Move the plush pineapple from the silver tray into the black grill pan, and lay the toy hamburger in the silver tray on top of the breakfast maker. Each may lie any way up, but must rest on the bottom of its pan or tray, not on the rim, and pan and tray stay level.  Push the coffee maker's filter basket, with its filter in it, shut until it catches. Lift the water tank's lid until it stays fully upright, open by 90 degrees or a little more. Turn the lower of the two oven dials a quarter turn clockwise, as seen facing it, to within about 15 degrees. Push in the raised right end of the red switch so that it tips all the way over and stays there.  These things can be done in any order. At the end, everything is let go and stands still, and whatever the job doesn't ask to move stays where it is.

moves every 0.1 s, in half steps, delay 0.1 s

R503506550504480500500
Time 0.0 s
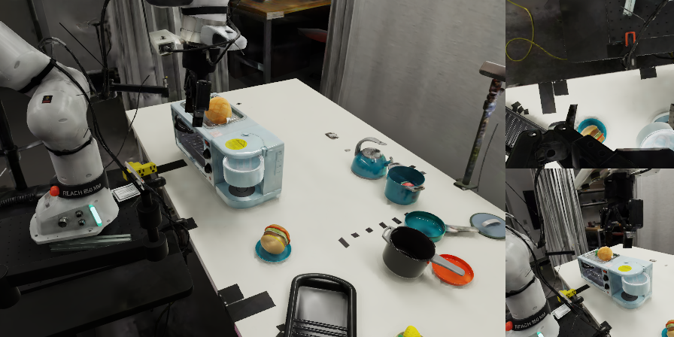C534 R471603445483597484468510594087e364521446

R506514600508460500500
R509518644510442499500
R508522664512434497500
R508522668512432497500
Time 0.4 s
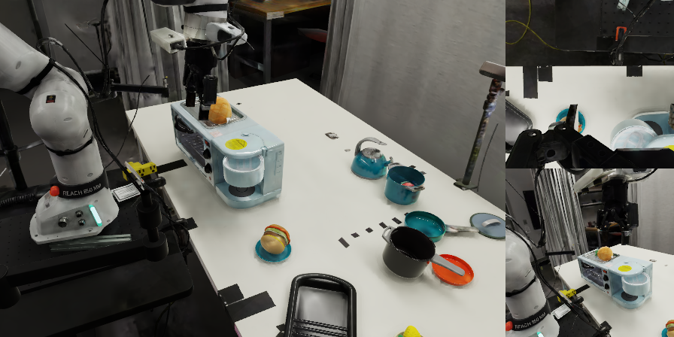C534 R472605462487598484447507585087e366521444

R510524664514432497500
R510524662514432499500
R512524662514430499500
R512524664514430501500
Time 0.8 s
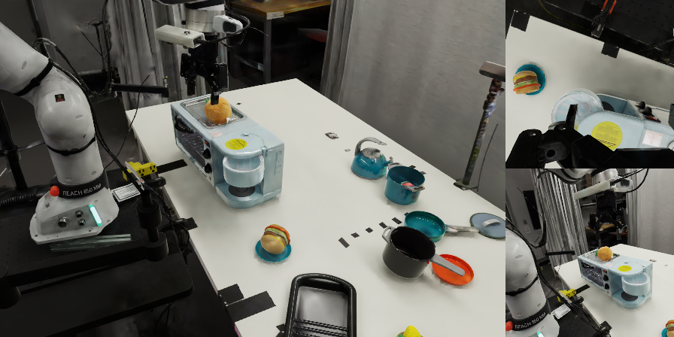C534 R472608486494599487421503562087e372519442

R514520665514430501500
R518518669512432501500
R521516671512432501500
R521516673512432501500
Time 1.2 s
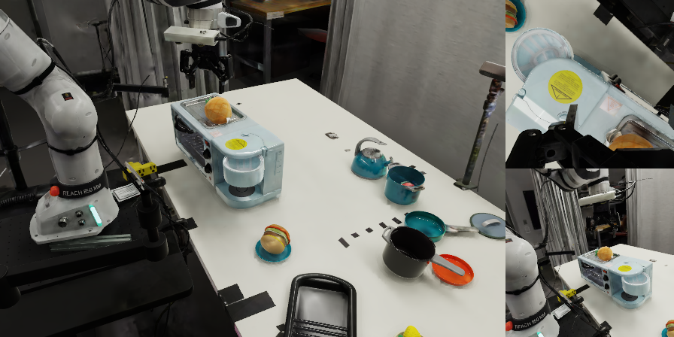C534 R473612510499600492405501530087e381516445

R521518673512430501500
R522516661512436503500
R521514647510442503500
R519510613508456504500
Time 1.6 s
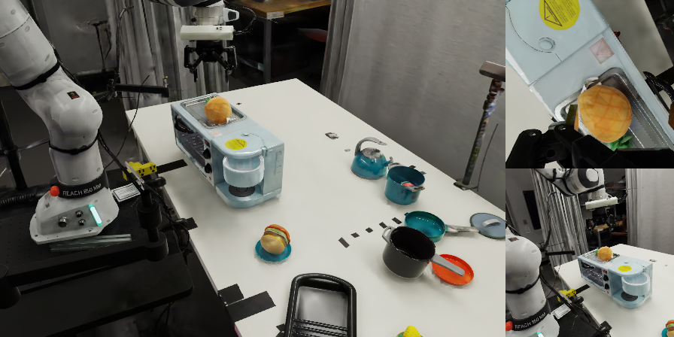C534 R474615533501600497400500497087e392514453

R517506587506468502500
R515500555506482502500
R512494533504490502500
R507492522504494500500
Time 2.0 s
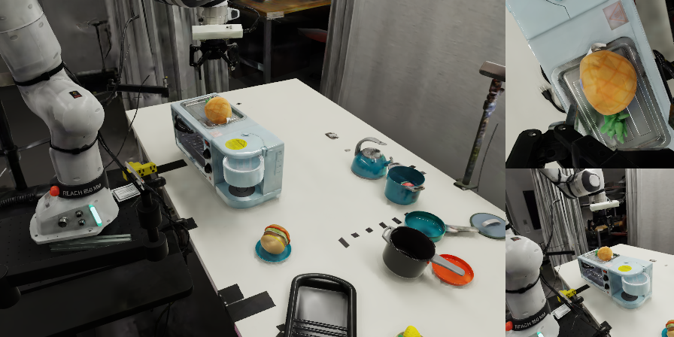C534 R475617542500600498401500485087e397514459

R505490516
R503492514
R503492514
R503494512
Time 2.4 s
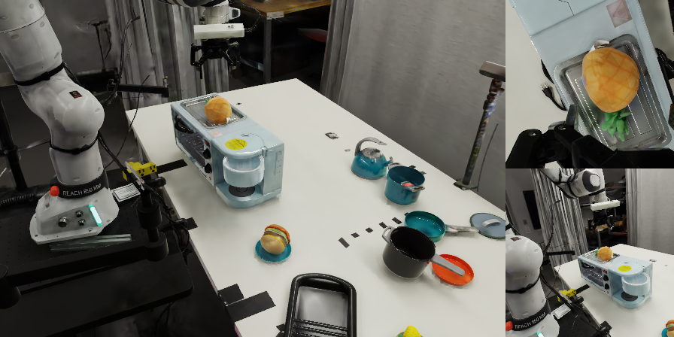C534 R476616543500600499401500484087e398514460

R503496510
R500500506
hold
hold
